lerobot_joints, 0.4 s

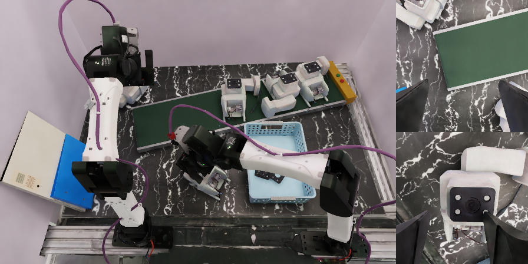R joints 66 109 93 -37 3 4, 198 130 130, 28 52 -81, 88 -47 0, 66. L joints 2 97 117 -67 -1 0, 406 321 313, 69 3 -73, 5 -100 0, 84. Camera -182 65 968, 52 7 -85, 5 -100 -5
{"right_j1.pos": 66.2, "right_j2.pos": 109.4, "right_j3.pos": 92.8, "right_j4.pos": -36.9, "right_j5.pos": 2.6, "right_j6.pos": 3.8, "right_grip.pos": 71, "left_j1.pos": 1.7, "left_j2.pos": 97.3, "left_j3.pos": 117.0, "left_j4.pos": -66.7, "left_j5.pos": -0.9, "left_j6.pos": 0.1, "left_grip.pos": 92}

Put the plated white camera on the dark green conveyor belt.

{"right_j1.pos": 65.5, "right_j2.pos": 92.4, "right_j3.pos": 62.4, "right_j4.pos": 0.8, "right_j5.pos": 3.7, "right_j6.pos": 2.7, "right_grip.pos": 71, "left_j1.pos": 1.7, "left_j2.pos": 97.3, "left_j3.pos": 117.0, "left_j4.pos": -66.7, "left_j5.pos": -0.9, "left_j6.pos": 0.1, "left_grip.pos": 92}
